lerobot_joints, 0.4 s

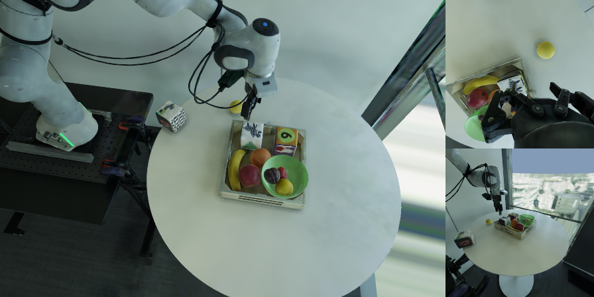R joints 21 33 -9 -102 8 134 28, 643 149 115, -1 2 -100, 34 94 2, 88. Camera 638 -479 874, -8 51 -86, 99 17 1
{"j1.pos": 20.5, "j2.pos": 32.5, "j3.pos": -8.6, "j4.pos": -102.0, "j5.pos": 8.1, "j6.pos": 134.0, "j7.pos": 28.5, "grip.pos": 100}

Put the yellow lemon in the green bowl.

{"j1.pos": 26.2, "j2.pos": 26.6, "j3.pos": -8.8, "j4.pos": -109.3, "j5.pos": 5.3, "j6.pos": 135.7, "j7.pos": 35.3, "grip.pos": 100}
